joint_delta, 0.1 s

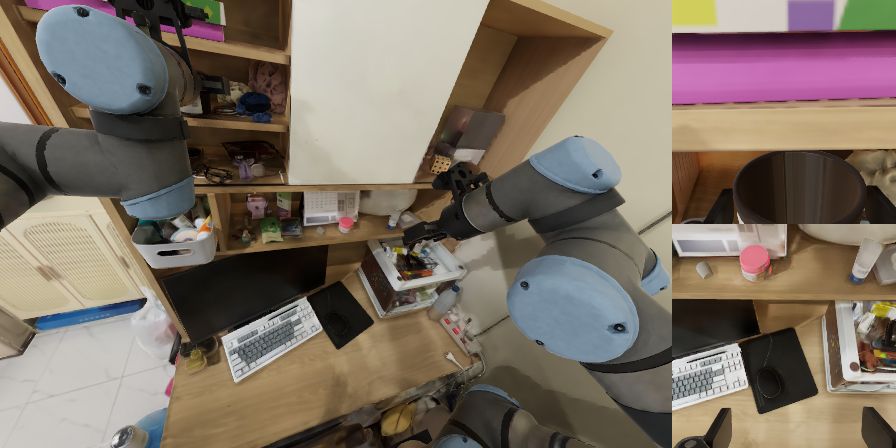R joints -72 -53 -111 -77 82 15, 376 -362 645, 50 1 -87, 1 -100 -1, 87. L joints -98 -90 -86 -14 98 -2, 655 115 877, 98 0 -18, 0 -100 0, 88. Camera 76 0 971, 72 -33 -61, -29 -94 15

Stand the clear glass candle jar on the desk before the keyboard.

L504498601259490480499
